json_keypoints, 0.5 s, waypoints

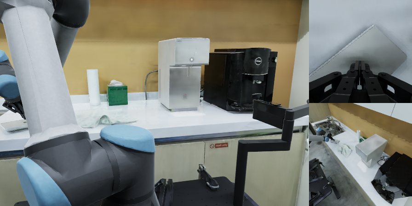R 588 370 57, 51 -11 -86, -21 -98 0, 1. Camera -484 56 326, 95 -23 -22, -23 -97 0
{"arm": {"points": [527.2, 382.9, 159.5, 590.3, 380.0, 56.8, 585.8, 359.2, 56.9]}}

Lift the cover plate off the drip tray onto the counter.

{"arm": {"points": [527.5, 383.5, 145.0, 589.9, 380.1, 42.0, 585.6, 360.2, 42.1]}}
